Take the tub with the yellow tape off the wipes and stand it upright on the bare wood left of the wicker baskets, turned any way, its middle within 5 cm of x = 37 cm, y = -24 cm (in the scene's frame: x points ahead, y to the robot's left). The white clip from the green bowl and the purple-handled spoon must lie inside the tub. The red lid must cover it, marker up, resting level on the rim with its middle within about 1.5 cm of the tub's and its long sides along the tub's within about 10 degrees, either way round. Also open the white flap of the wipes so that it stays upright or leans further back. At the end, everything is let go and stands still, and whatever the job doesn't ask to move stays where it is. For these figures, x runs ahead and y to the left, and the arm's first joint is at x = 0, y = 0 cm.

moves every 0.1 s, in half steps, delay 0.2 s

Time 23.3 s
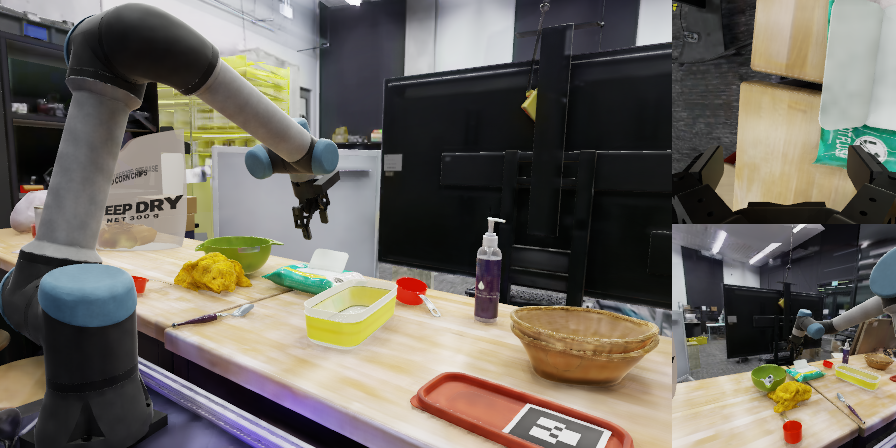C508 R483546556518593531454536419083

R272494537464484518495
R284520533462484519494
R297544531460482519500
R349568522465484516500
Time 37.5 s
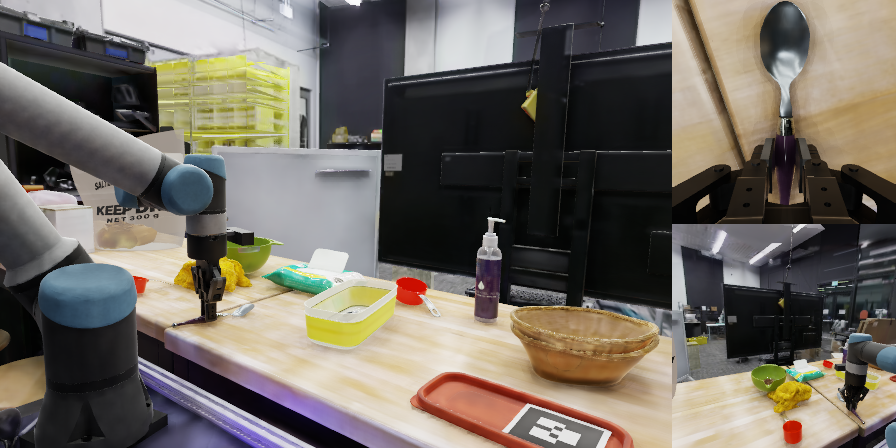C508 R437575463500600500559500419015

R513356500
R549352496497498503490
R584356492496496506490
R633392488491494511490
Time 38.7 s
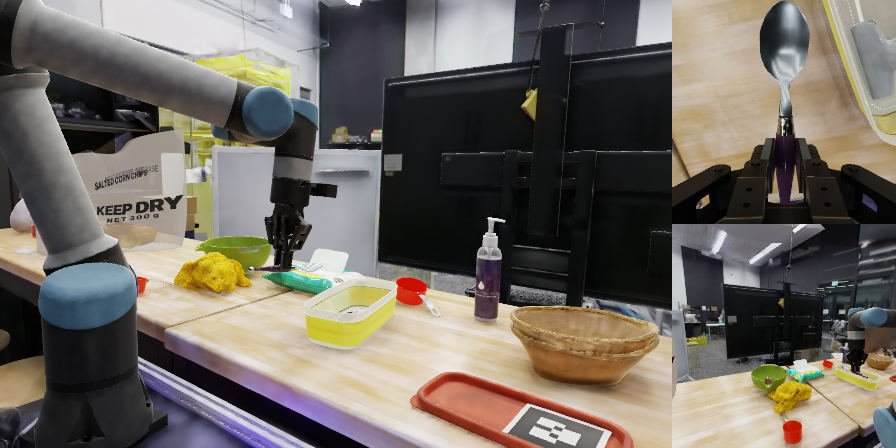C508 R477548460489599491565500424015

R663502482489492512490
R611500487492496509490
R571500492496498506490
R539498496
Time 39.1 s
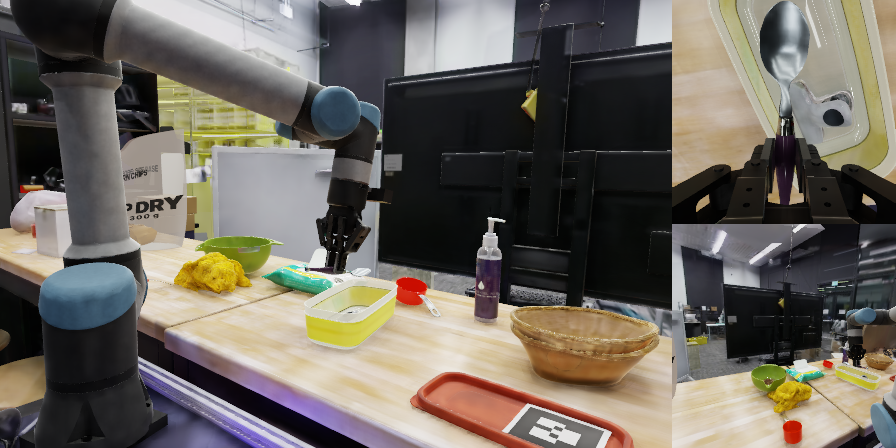C508 R501548458484598485568500427015

R520498498
R510498499
R506498498
R504498499
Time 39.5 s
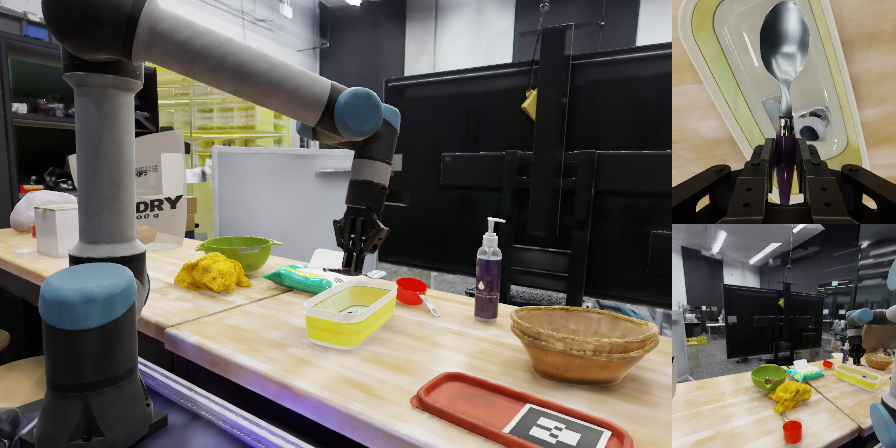C508 R507549457482597484568500427015

hold
hold
hold
hold
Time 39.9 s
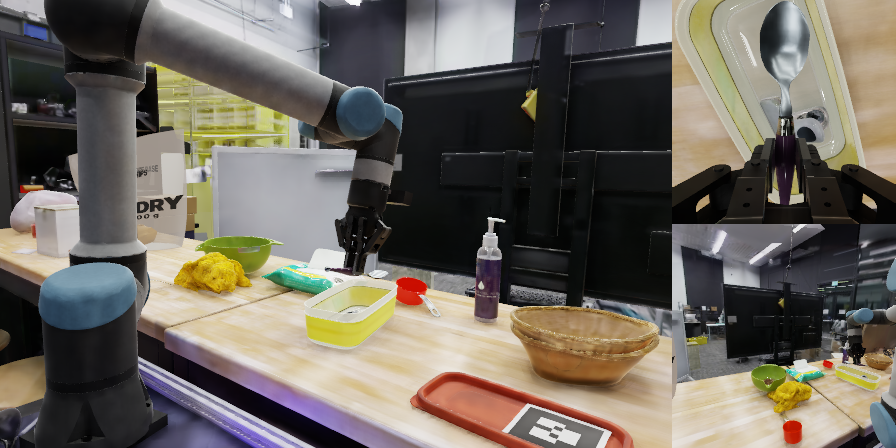C508 R508549457482597484568500427015

hold
R498526501
R499552503
R499580503
R499600503
R499600503
R498594501
R498574501
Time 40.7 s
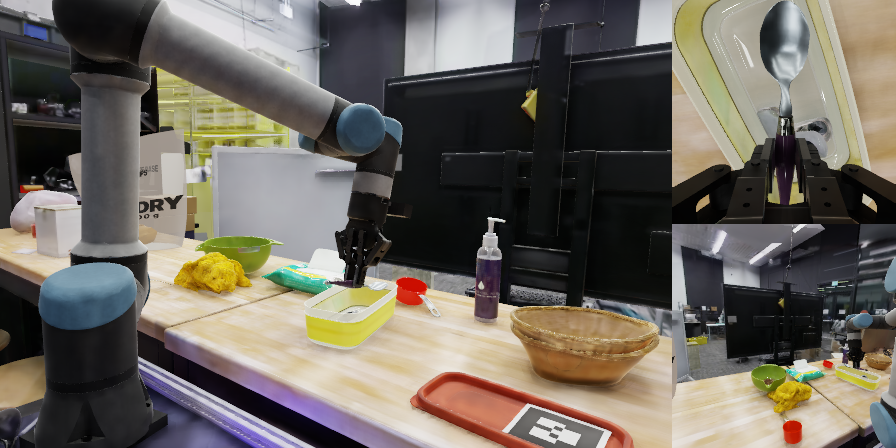C508 R508556457482597484568500427015

R496556501
R496538501
R496526501
R498516501500498500514
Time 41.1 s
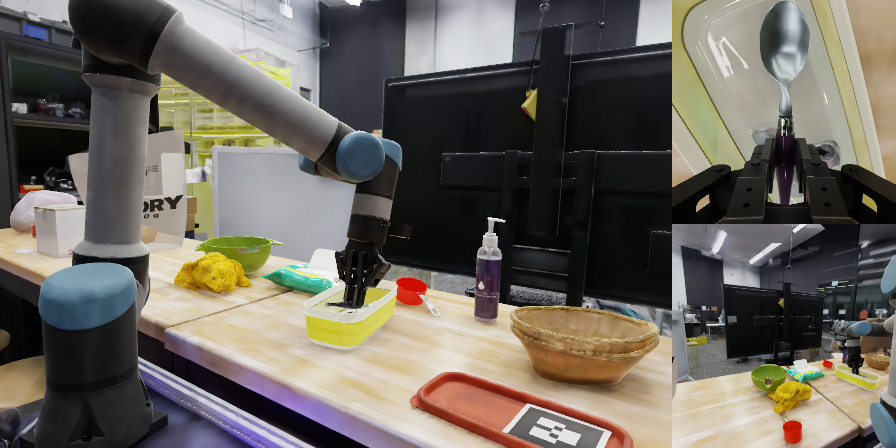C508 R508565457482597484568500427015

R498510501500498500511
R498506501500498500511
R498506501500500500511
R498504501500500500511
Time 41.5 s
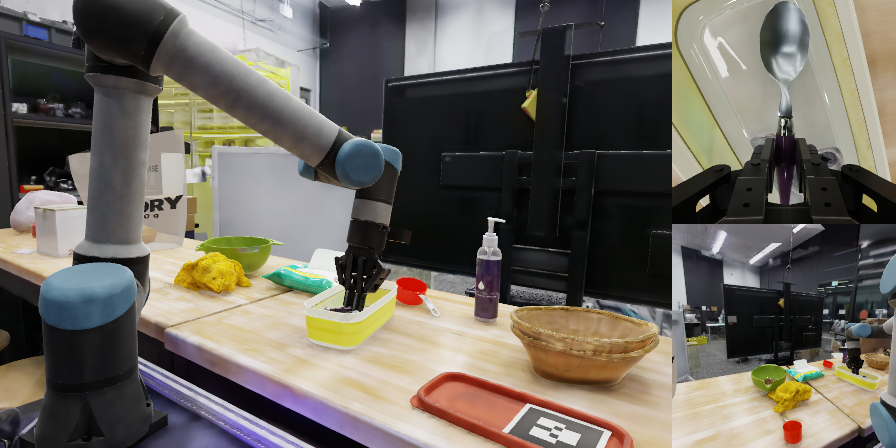C508 R508567457482597484569500427015

hold
hold
hold
hold
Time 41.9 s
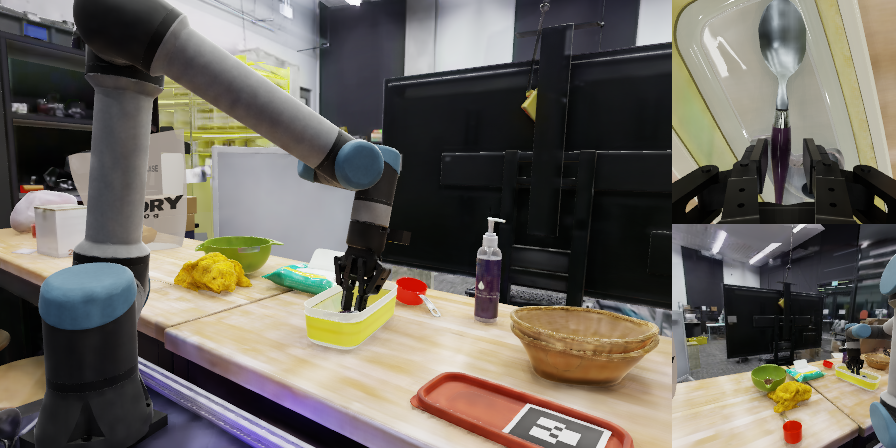C508 R508568457482597483569500427026

hold
R501464502
R501428502
R506392487499506498500
R514366472499510498500
R538390422500532494500
R558422376501552489500
R575456337499570485500
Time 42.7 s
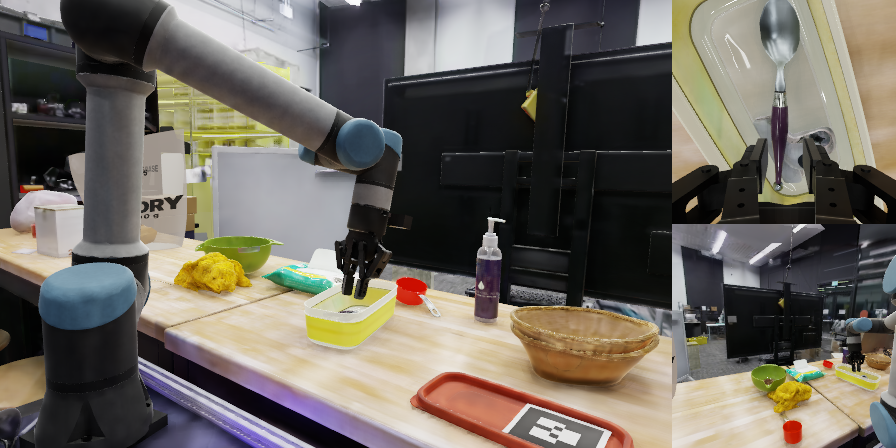C508 R508558456482597484567500426026

R586482312501580483500
R590496300501586483500
R592504293501588483500
R593506291501588483500
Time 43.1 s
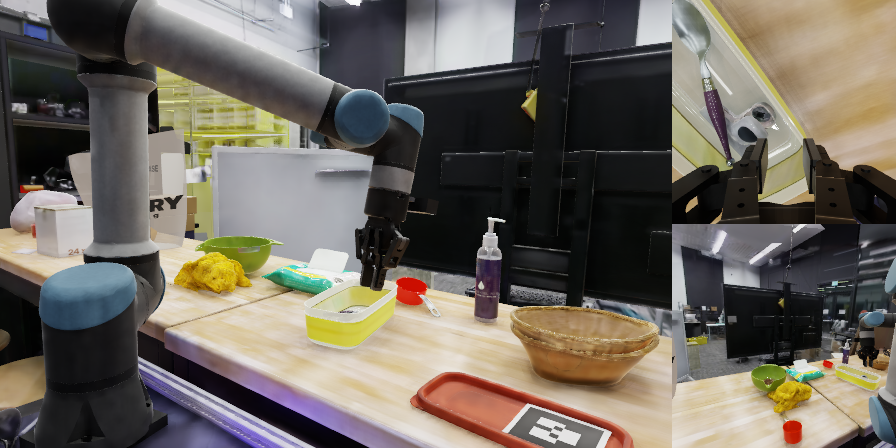C508 R516552439483598488546497411026

R595510288501588483500
R595510288501588483500
R597512287501588483500
R596510285499590484500
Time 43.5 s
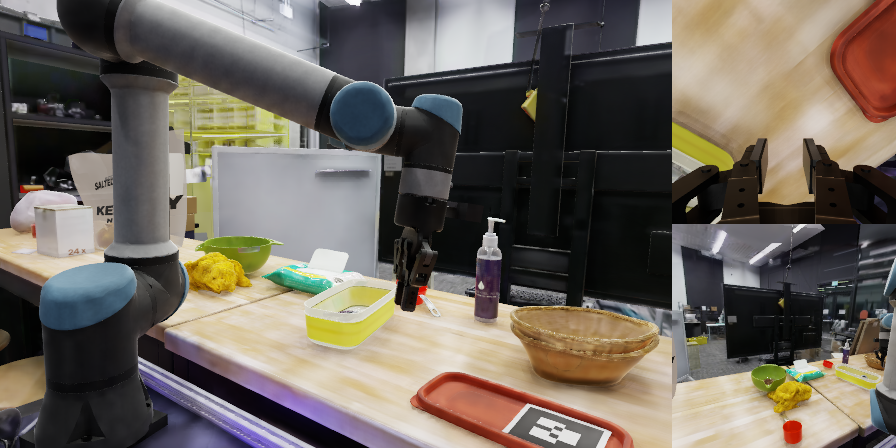C508 R528553415486599494511495401026

R598510285499590484500
R591532297501594483505
R587554309500596481505
R565572357501584483505
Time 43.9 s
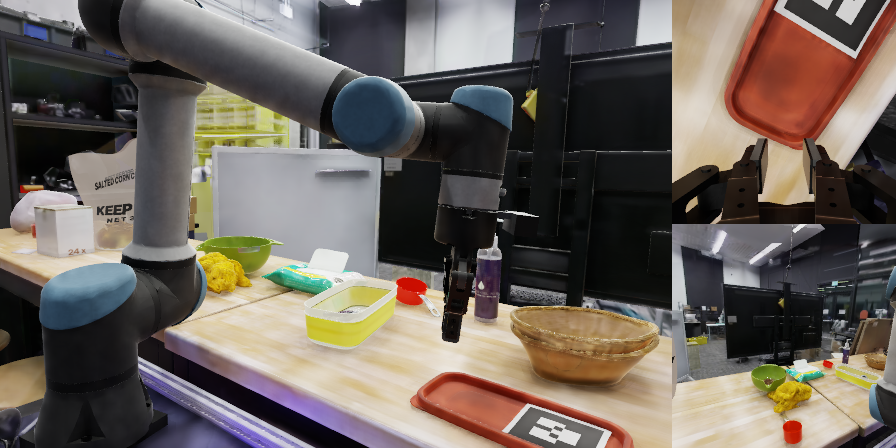C508 R539554390492600498474496403026

R545584399499570485505
R527566441499548490500
R513546468500530494500
R505526484499516498500
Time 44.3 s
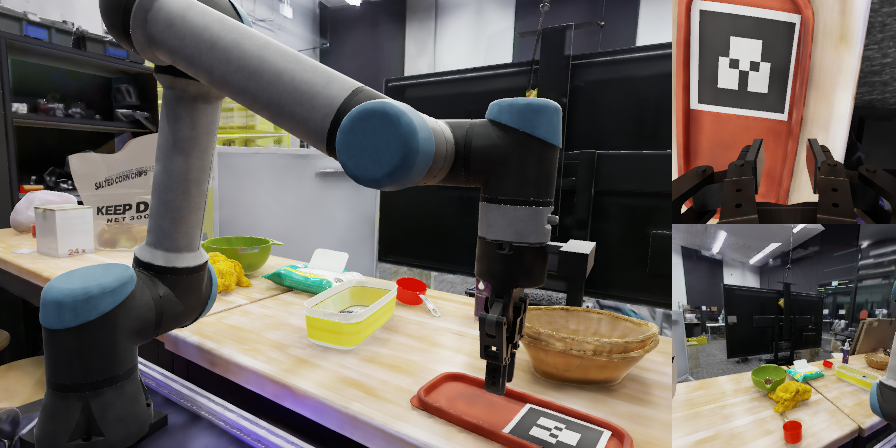C508 R548562371498600500442499418031

R503514491499508498500
R500506494
R501504496
hold
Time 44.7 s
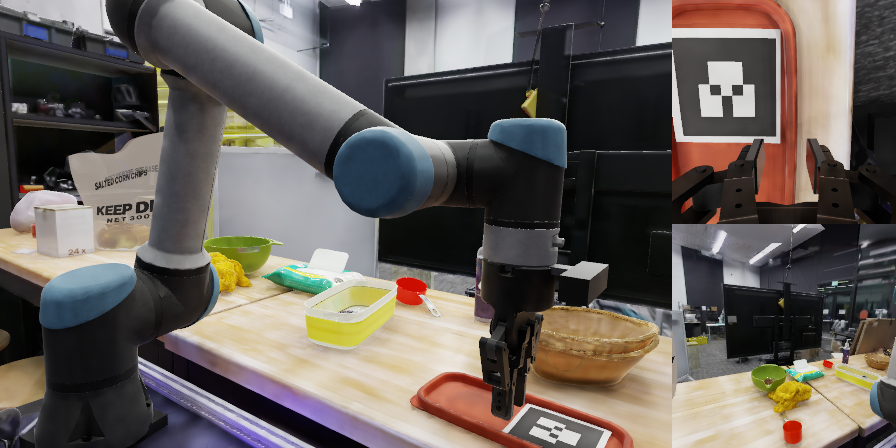C508 R549566369500600500435500424031

hold
hold
hold
hold
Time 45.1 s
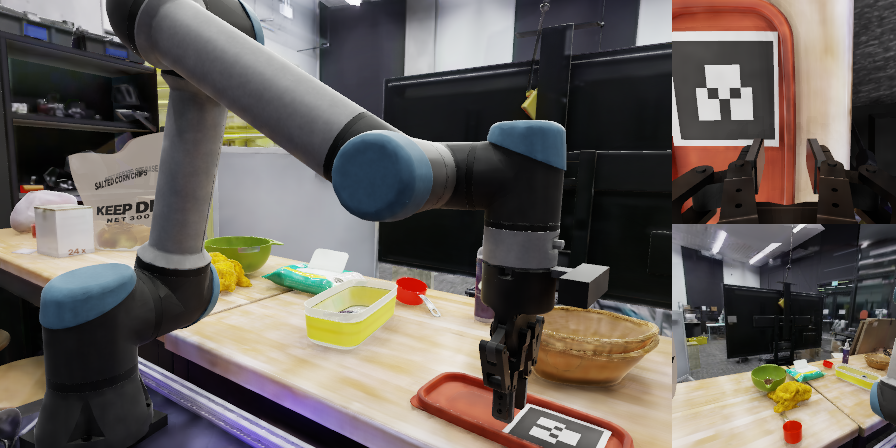C508 R549567368500600499434500425031

R491512505
R482528510
R482538510
R486544509
R491540505
R495534504
R497524503
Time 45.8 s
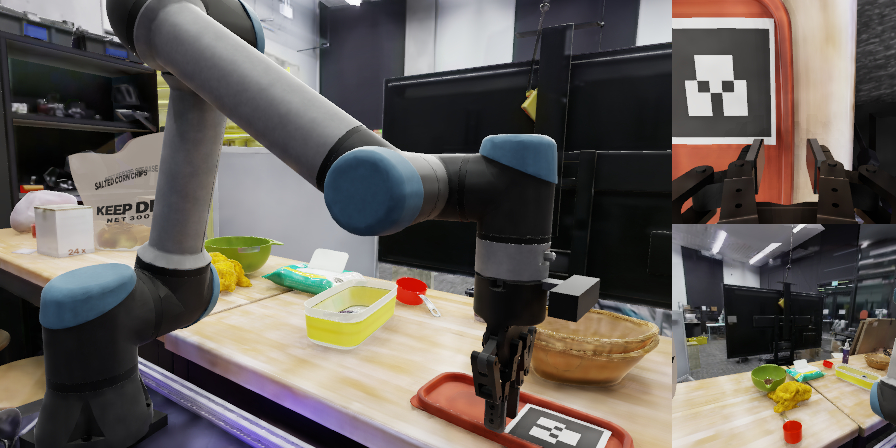C508 R547571369500600500434500425031

R499516503
R498510501501500502469
R500506500501500502469
R500502500501500502469
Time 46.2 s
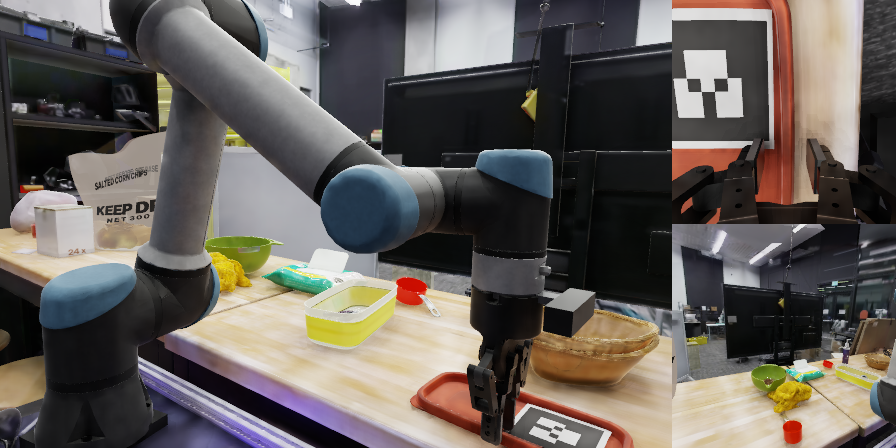C508 R547574369500600499434500425031

hold
R500500500500500500478
R503498501500500500491
R503498501500500500490
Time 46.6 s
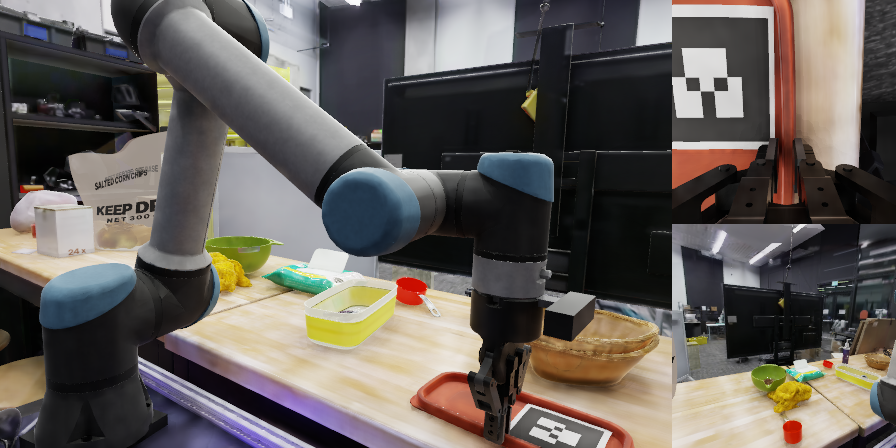C508 R546575369499600500434499425010

R501464502500500500490
R500430500
R500388500
R501356502
R485346526499510498490
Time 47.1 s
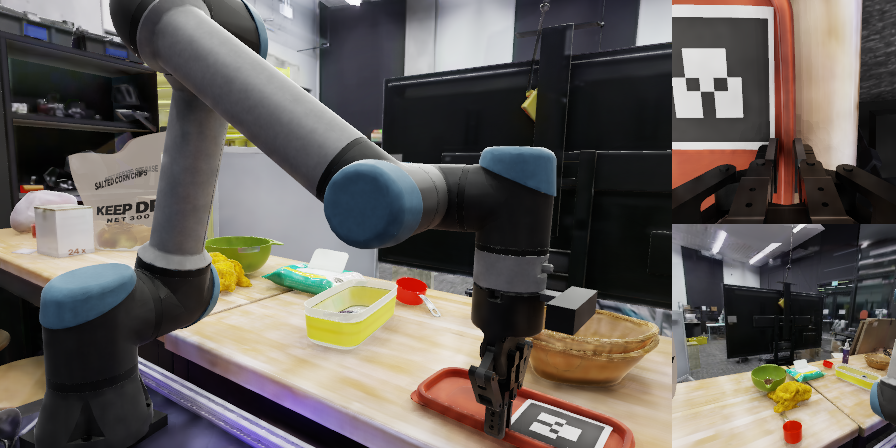C508 R546572369499600500434499425010

R473346551499518498490
R448380597499538498490
R427416638499554498490
R412448668499566498490
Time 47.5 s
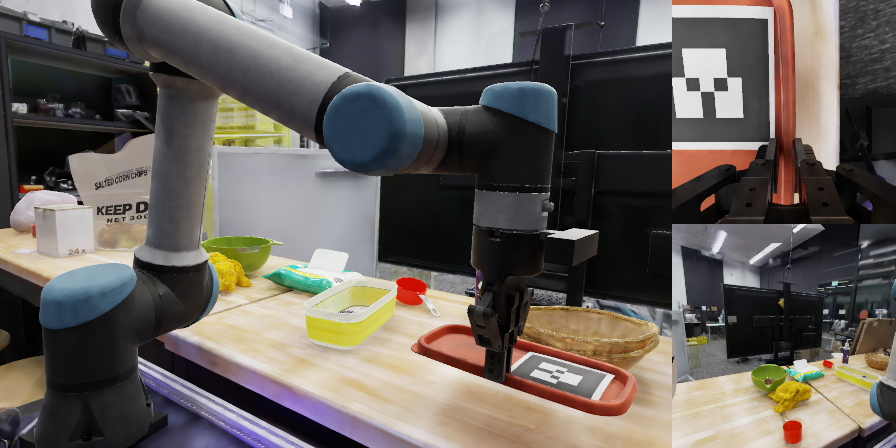C508 R545555372499600500432499427010

R399472687499572498490
R394486697501576497490
R391494700501576497490
R390498702502578499490
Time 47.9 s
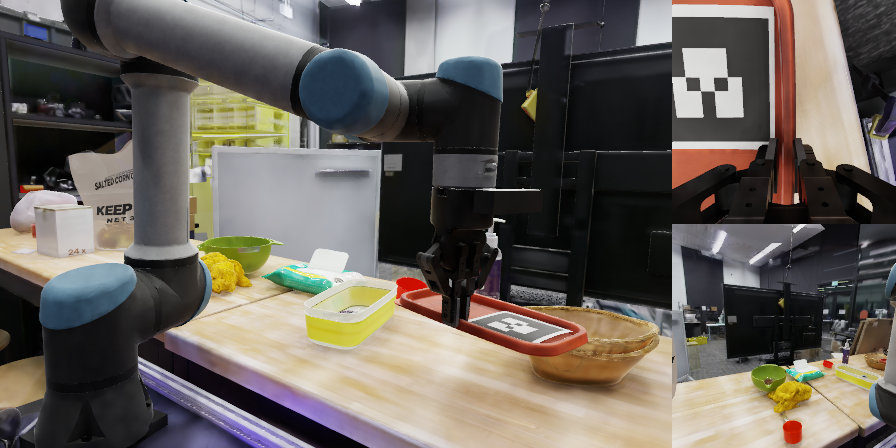C508 R536547390499600500416499446010

R388498703500578500490
R387500701500578500490
R387500701500578500490
R387500701500578500490
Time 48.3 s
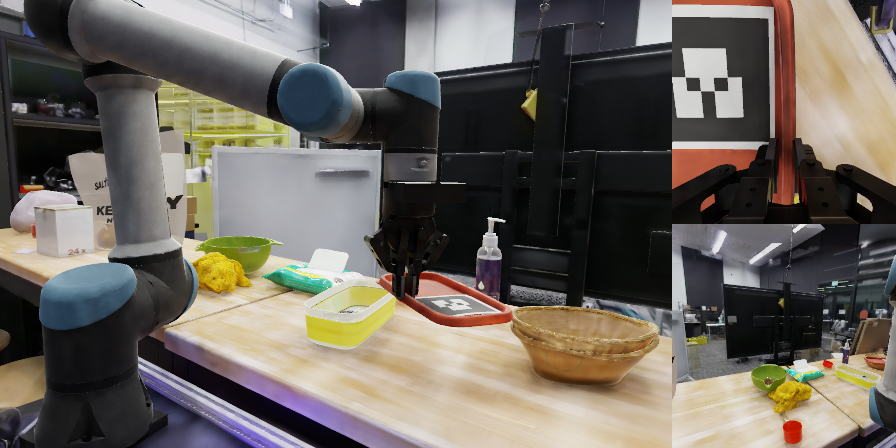C508 R524547414500600500403500476010

R387500701500578500490
R388500699500578500490
R389500694500576500490
R407514659500568500490
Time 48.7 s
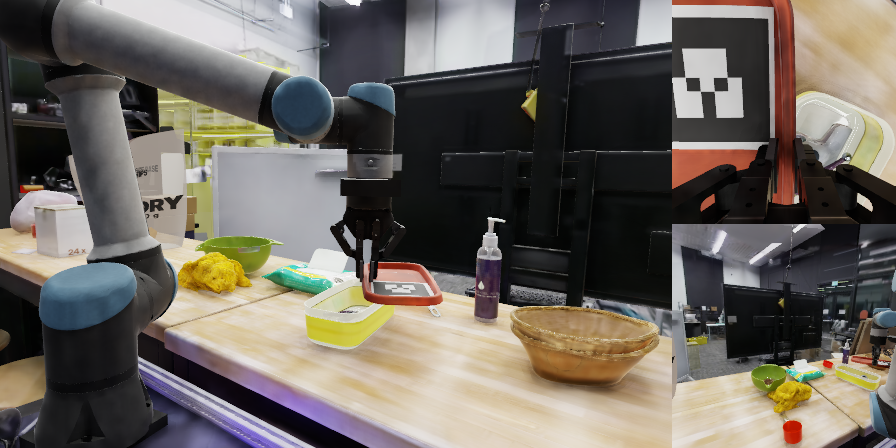C508 R511547439500600500400500509010

R427526623502558499490
R450526579501540497490
R471522545501526497490
R483514525500514500490
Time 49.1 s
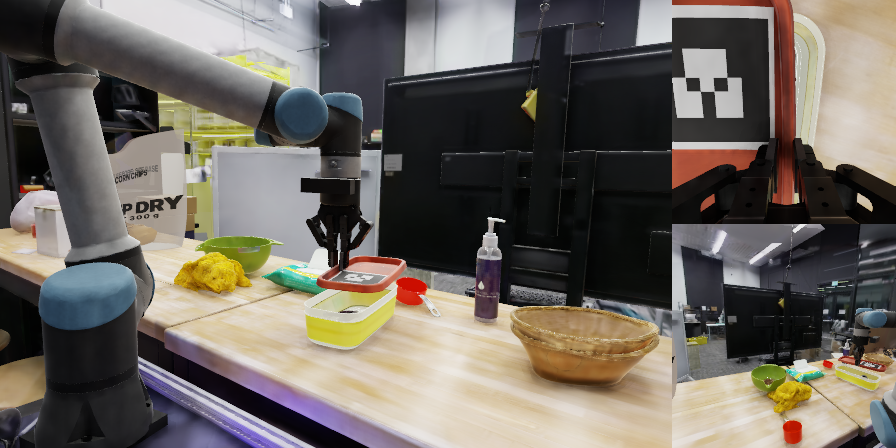C508 R500548459500600500407500537010

R491508511500506500490
R496504506
R497504503
hold
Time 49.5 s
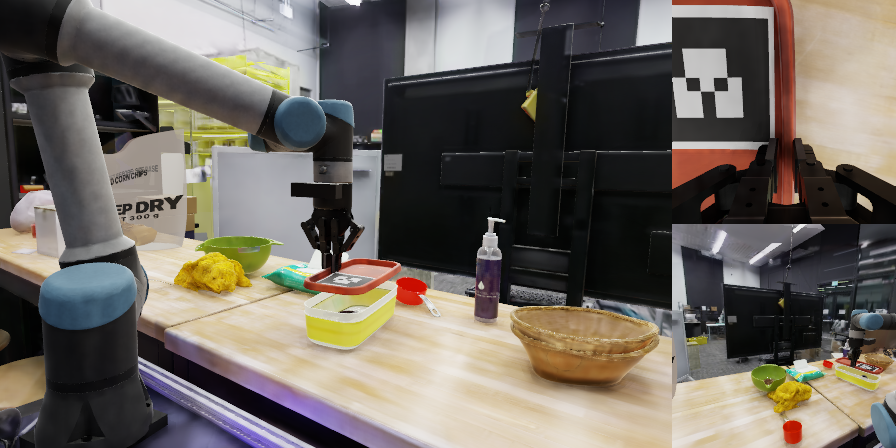C508 R497550463500600500410500544010

hold
hold
hold
hold
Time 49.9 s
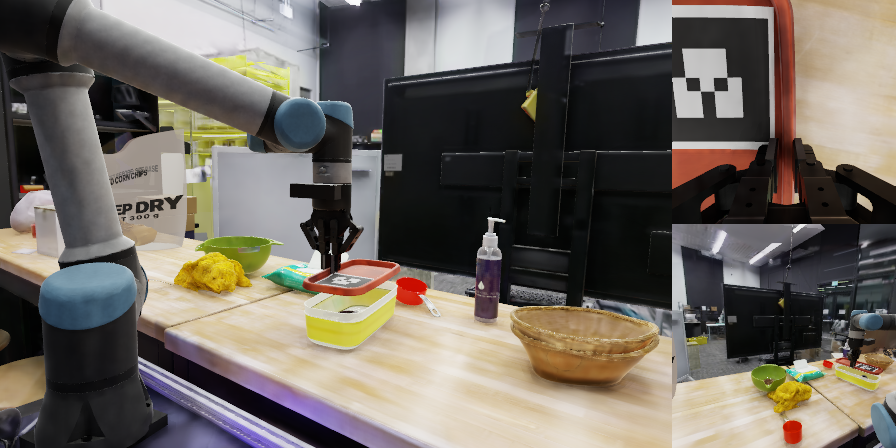C508 R497550463500600500410500545010

hold
R502512499
R502526499
R500534500
R500538500
R500536500
R500530500
R500522500
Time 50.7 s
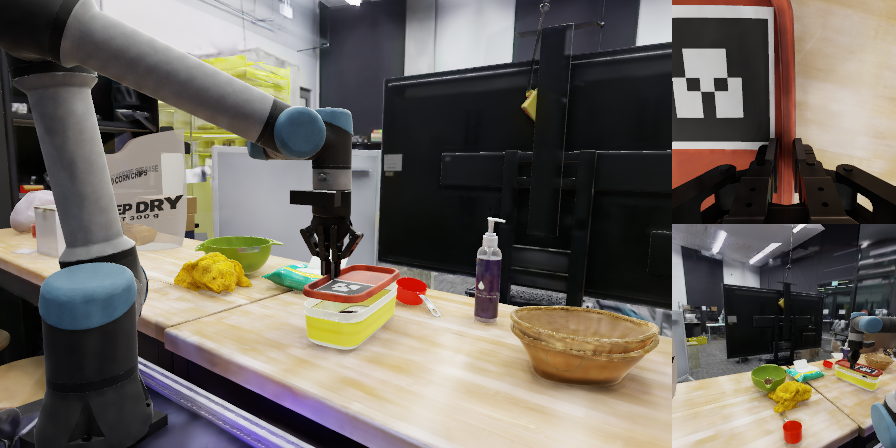C508 R497554463500600500410500544010

R500516500
R500510500500500500519
R500506500500500500519
R500504500500500500519
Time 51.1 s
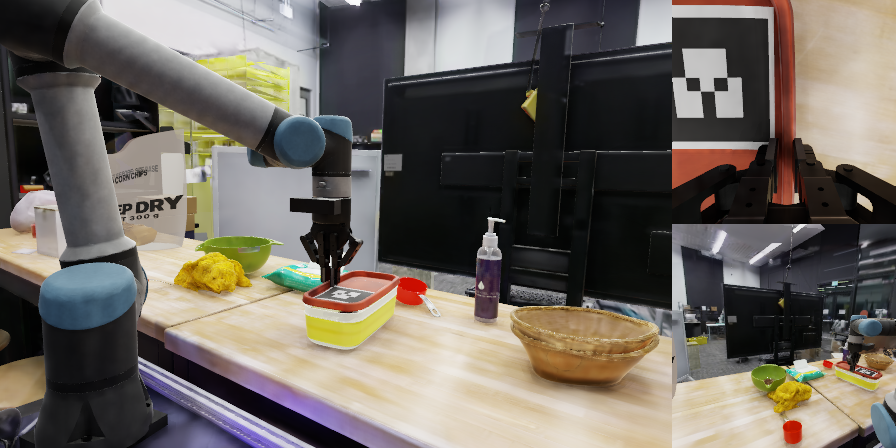C508 R497557463500600500410500544010

R500502500500500500519
R500500500500502500516
hold
hold
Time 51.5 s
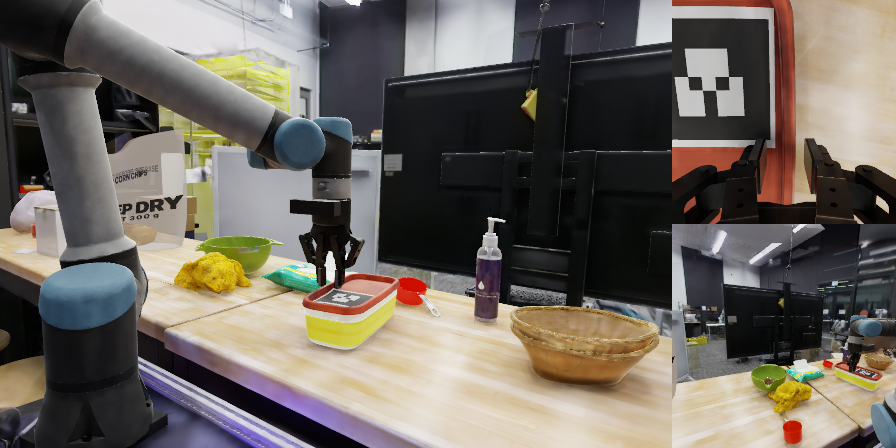C508 R497557463500600500410500544028

hold
R500474500500500500514
R500448500500500500514
R500414500500500500532
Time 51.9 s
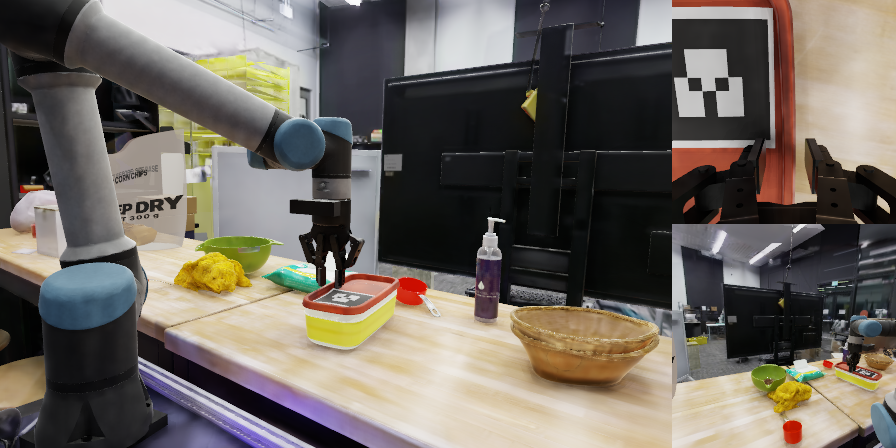C508 R497557463500600500411500545029

R502386499500500500532
R500370500500500500540
R500360500499500498535
R499374498499500498536
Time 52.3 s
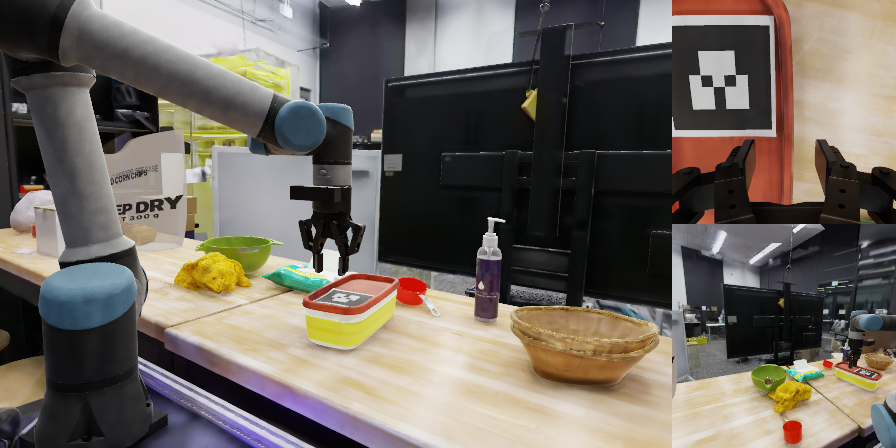C508 R497549463500600500411500545046

R499390498499500498525
R499422498502498499518
R500450500502498499509
R500470500
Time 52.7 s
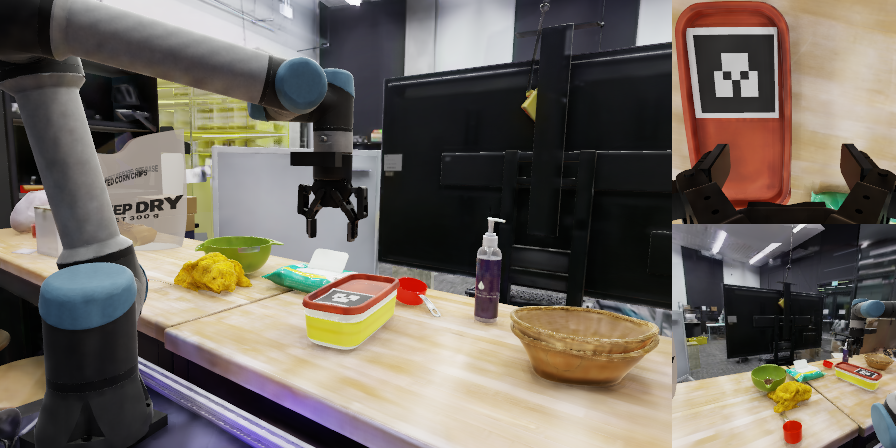C508 R497535463500600500411500545079

R500482500
R500488500
R500492500
R500494500
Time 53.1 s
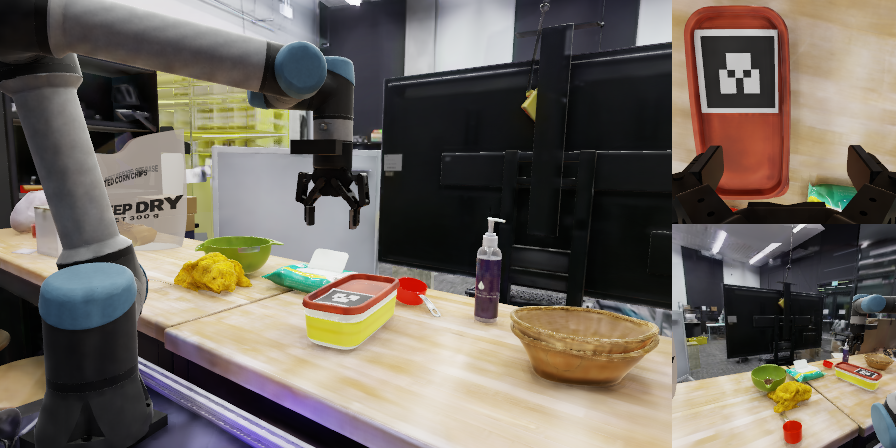C508 R497531463500600500410500545085

hold
hold
hold
hold
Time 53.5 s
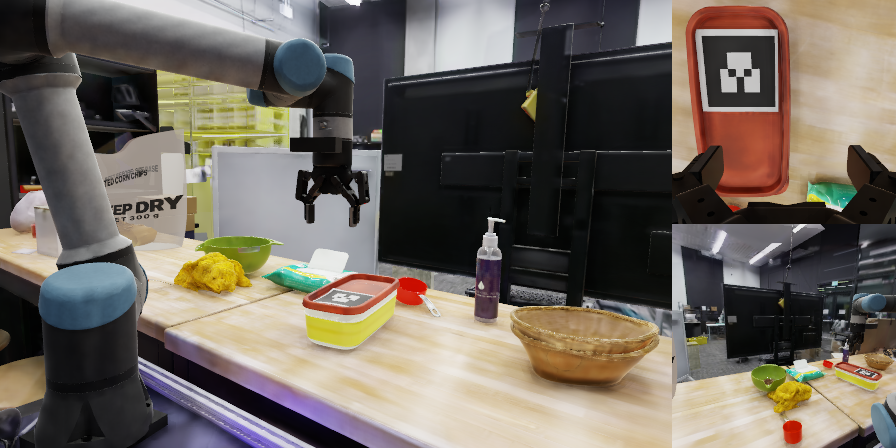C508 R497530463500600501410500544085

hold
hold
hold
hold
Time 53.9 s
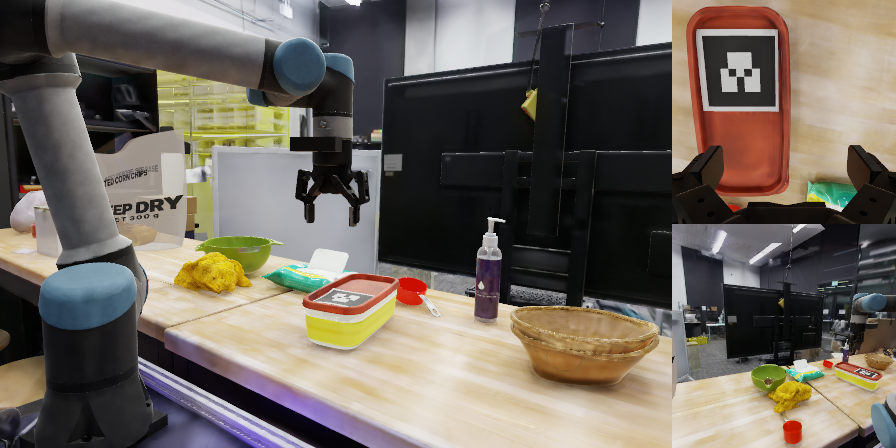C508 R497529463500600501410500544085

hold
hold
hold
hold
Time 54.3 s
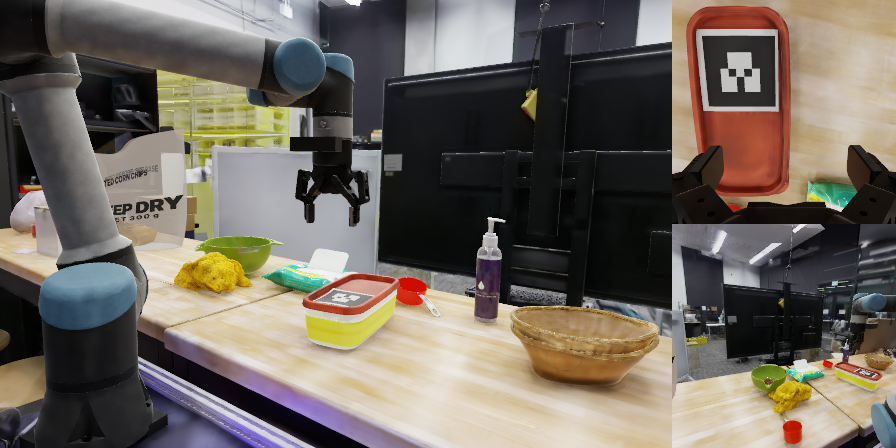C508 R497529463500600501410500544085

hold
hold
hold
hold
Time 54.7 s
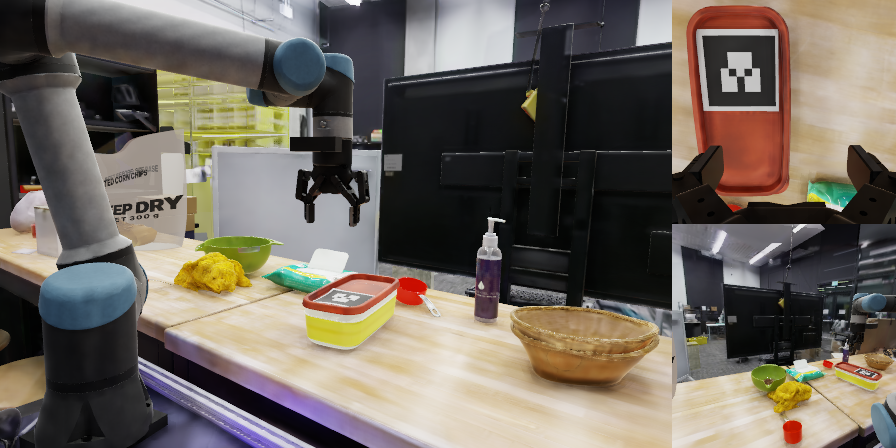C508 R497529463500600501410500544085

done
